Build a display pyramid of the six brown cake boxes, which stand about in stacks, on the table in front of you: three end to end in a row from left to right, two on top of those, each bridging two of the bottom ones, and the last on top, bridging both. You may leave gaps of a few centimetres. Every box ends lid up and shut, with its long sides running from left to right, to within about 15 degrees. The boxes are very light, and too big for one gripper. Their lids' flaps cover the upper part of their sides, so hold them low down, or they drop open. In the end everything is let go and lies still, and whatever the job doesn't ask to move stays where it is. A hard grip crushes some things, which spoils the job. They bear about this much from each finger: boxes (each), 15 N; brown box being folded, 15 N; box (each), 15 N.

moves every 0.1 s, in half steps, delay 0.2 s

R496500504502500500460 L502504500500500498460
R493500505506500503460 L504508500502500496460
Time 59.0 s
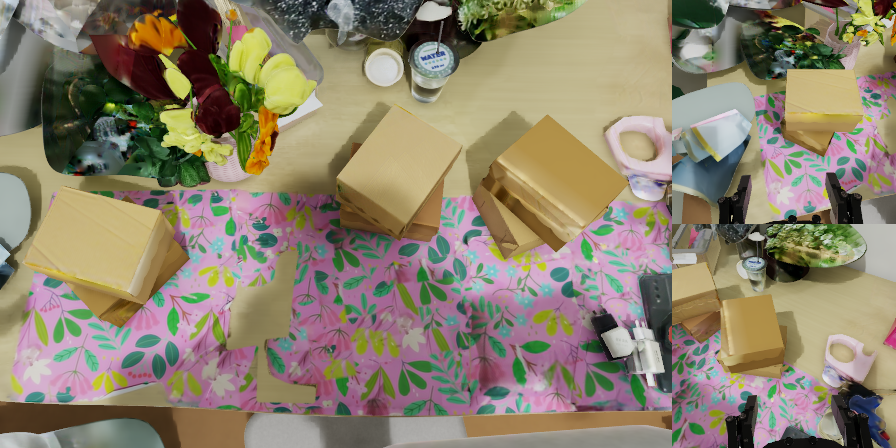C568 R612645308458559569586501552070e617636191 L394646272517559579598499480070e430628155

R474502520515498507460 L514526505503502486460
R459504533523498512468e475518492 L523542508506504476468e502500498
R425502558531494517480e473534508 L557556517507508464480e502504500
R403506576534490519493 L584570523504512458493
R386498586537482517500 L605560533502516460500
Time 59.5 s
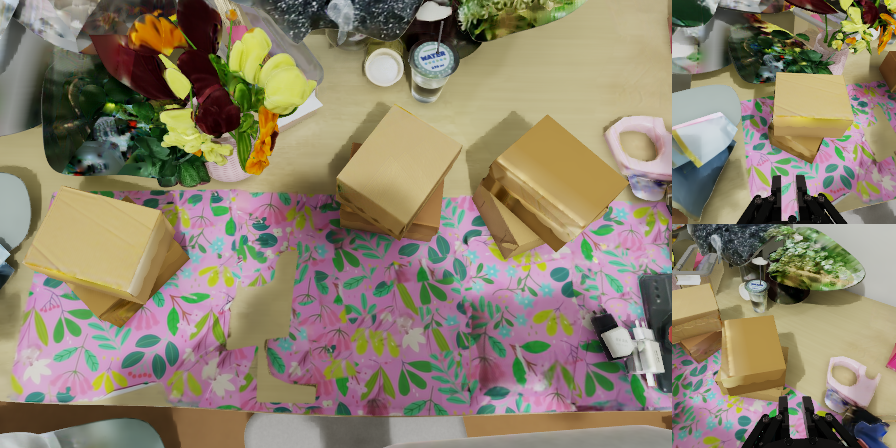C568 R607645314454546576585499552008e614641192 L399651274526553581596488477008e430629156

R388494589531480515500 L615546538501516464500
R392496589525476510500 L627532541501518470500
R392496587524474506500 L633526542498520474500
R396500585520472500500 L635516542498522480500
R398504583516470497500 L635512542497524484500
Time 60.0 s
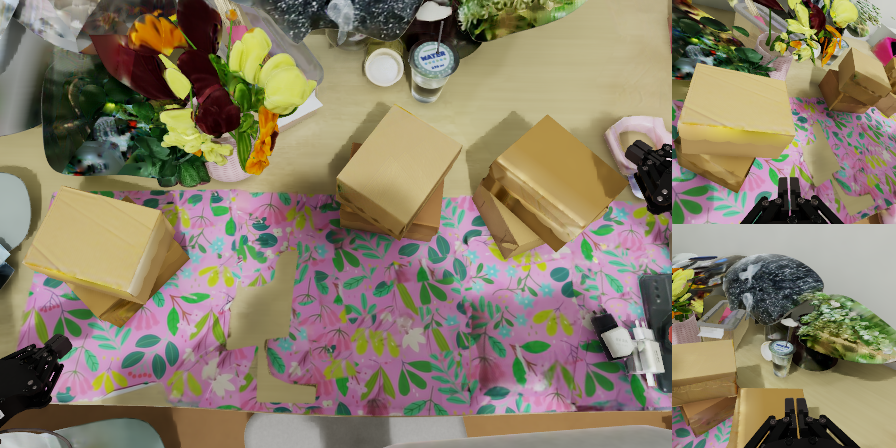C568 R580646335438519576576492565002e613652208 L426664282551540576584459465002e429634159

R402508584515468493500 L637508542497524488500
R406512582515466489500 L637506542497524492500
R413518575514464483500 L635504542498526496500
R417522571514462481500 L629504541498526500500
R426528564514460477500 L621506541499526506500
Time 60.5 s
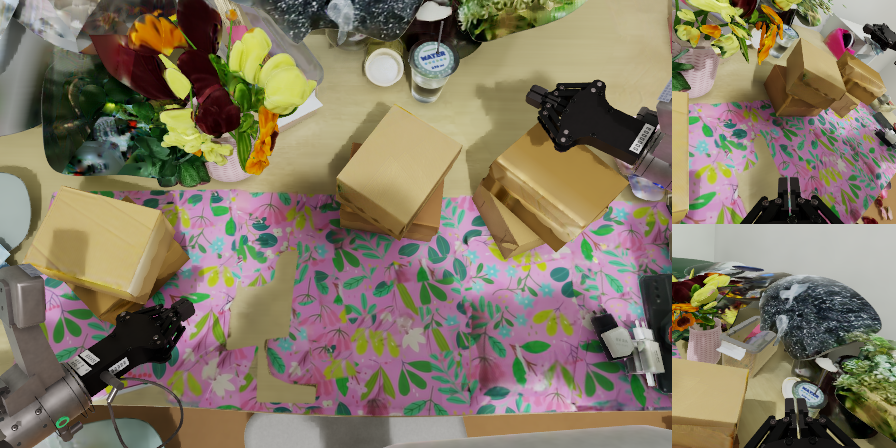C568 R554650355419514557553478582002e618655238 L459669293569537562571448452002e422643171

R434534561514462473500 L615506542501526510500
R445542551515460469500 L605512541503524516500
R450550542515458467500 L597516543506524523500
R467560533515458463500 L587520544508524527500e487526621
R476566522516456459500e455432600 L577526543509522531500e489514624
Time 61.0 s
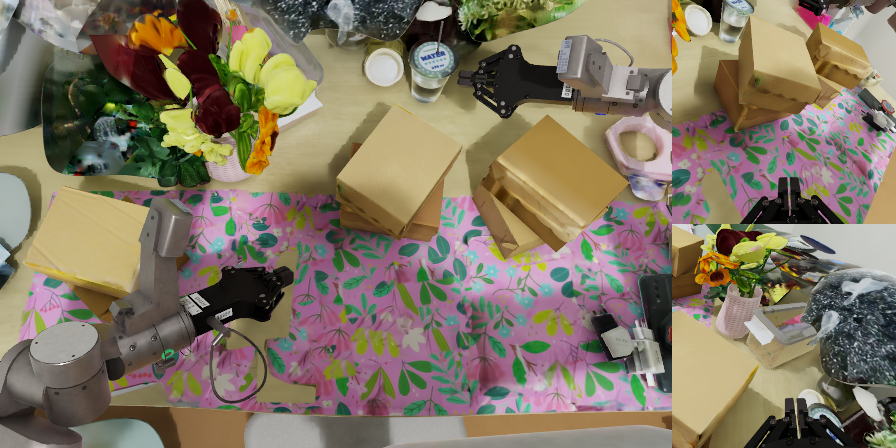C568 R537664368409534523507457590002e610648273 L490674305576547545564457437002e416655198

R491564513515460463500e465434579 L557532537509518533500
R504564504515466463500 L545530534509516531500
R506548503512476473500 L528522525508512523500
R502528498507484485500 L517514516505508514500
R502512500503494492500 L505510508501504506500
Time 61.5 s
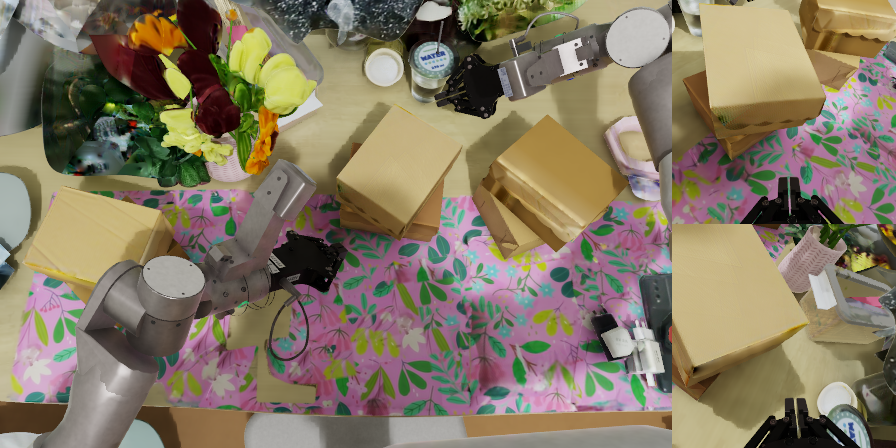C568 R535681370419559501465451580002e601637290 L503681313568562539563477426002e415659220

L504502504e491492509
L500500500e492492505
hold
hold
hold
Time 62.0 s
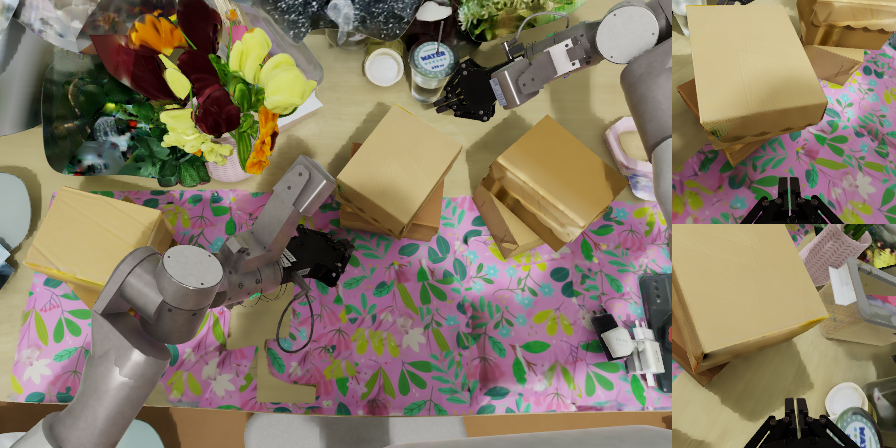C568 R535684370423563499459451577002e599635292 L504682314567564538562481424002e415658225

hold
R497504490 L507508509502500502500
R492508479 L511518515
R483512460 L524518528
R476510448500498502500e551508466 L532514543
R478508450e548496474 L531506541
R488514459 L523502532
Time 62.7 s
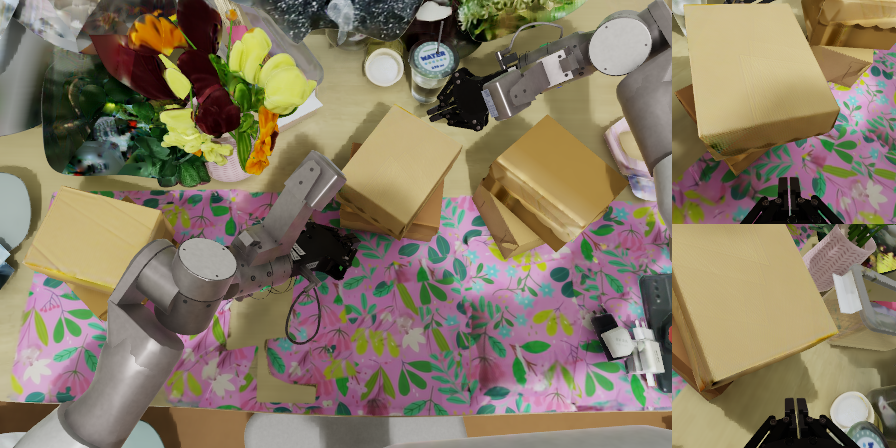C568 R532684365422562499460451577002e602638289 L507685319566565538562482424002e417658229

R488506473 L514500521e502492528
R490504481 L509498513e494490522
R497500490e516484499 L501498508
R499498492e516478503 L500496504502498500505
R499488494500498498505 L500484504502498500505
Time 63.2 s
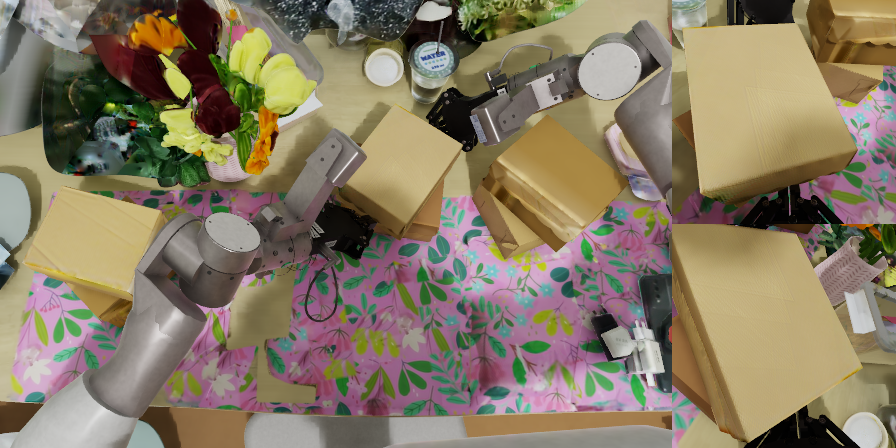C568 R529685358422562499460451577001e609637285 L512685324566565538562481423001e420658237

R496478496500498498505 L500474502500500500505e491490513
R496474496 L500470504500500500505e488486517
R496474496 L497472506502500500505
R496484496e510484503 L500482504502500500505
R496494496e508486503 L500492504502498500505
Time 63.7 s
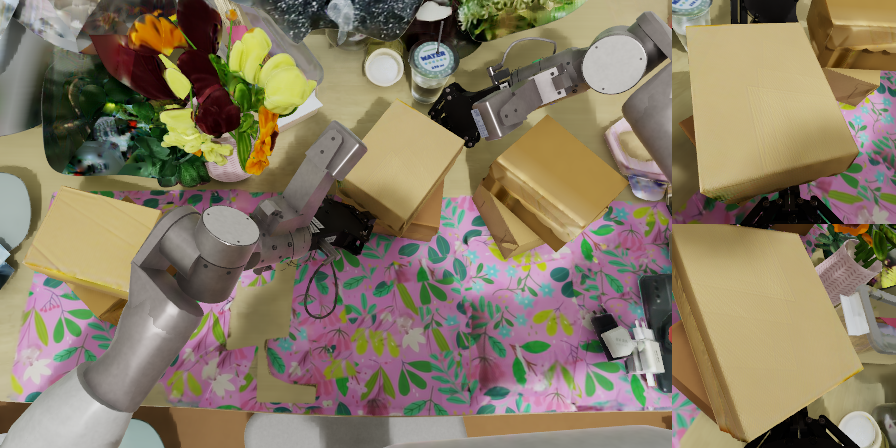C568 R529681358423564499459451577001e612634286 L512682325566565538562481424000e419657238

R499500494 L500494504502498500505
R499500494 L502496502502500498505
R497500494 L500496502502500498505
R497498494 L500496502500500500505
R496500496 L500498502500500500505
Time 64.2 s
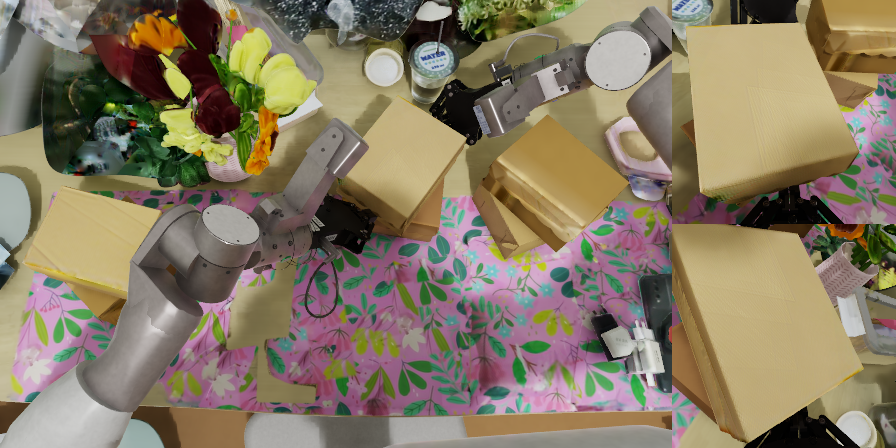C568 R529680358423564499459451577001e613632286 L512680325566565538562482424000e419657239

L500496504502500498505
L502496504502500498505
R498500496 L500498502500500500505
R498500496 L500498502500500500505
R495496490 L496492498500502500505
